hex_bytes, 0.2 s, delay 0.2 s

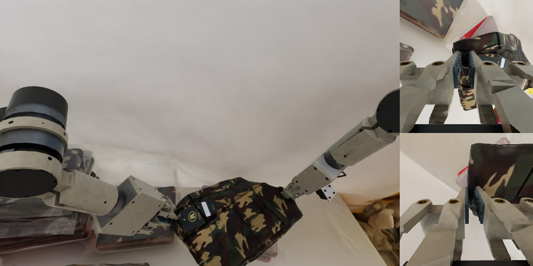R 228 411 299, -6 95 32, -79 15 -59, 9. L -69 418 231, 32 88 35, 72 -47 52, 10. Base. Camera 627, 0 60 80, 100 0 0

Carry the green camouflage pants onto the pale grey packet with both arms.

800800800800800800FFF800800800800800800FFF8698447E6
